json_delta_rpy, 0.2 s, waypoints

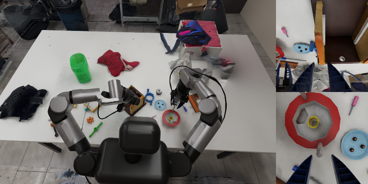R 410 -267 78, -24 14 -96, 53 85 0, 40. L 408 4 150, 38 -37 -85, 68 73 -1, 27. Camera -130 -32 1051, 55 3 -83, 5 -100 0

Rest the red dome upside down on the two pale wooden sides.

{"right": {"position": {"x": -2.8, "y": -0.9, "z": 1.8}, "rotation": {"roll": 0.0, "pitch": 0.0, "yaw": 2.1}}, "left": {"position": {"x": 0.2, "y": 0.0, "z": -0.2}, "rotation": {"roll": 0.0, "pitch": -0.1, "yaw": 0.0}, "grip": 0.27}}
